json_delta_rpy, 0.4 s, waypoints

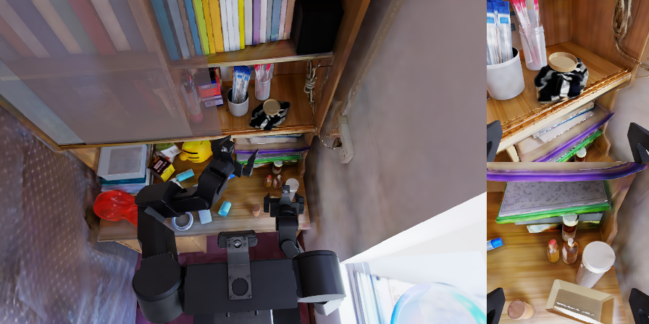R 323 -172 285, 81 -6 -59, -7 -100 1, 99. L 414 -30 542, 80 -56 -20, -58 -82 0, 99. Camera -47 -24 1391, 43 -1 -90, -6 -100 -2

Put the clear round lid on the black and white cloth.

{"right": {"position": {"x": 0.0, "y": 0.0, "z": 0.1}, "grip": 1.00}, "left": {"position": {"x": -7.9, "y": -0.1, "z": -2.3}, "rotation": {"roll": 0.6, "pitch": -0.3, "yaw": -1.0}, "grip": 1.00}}
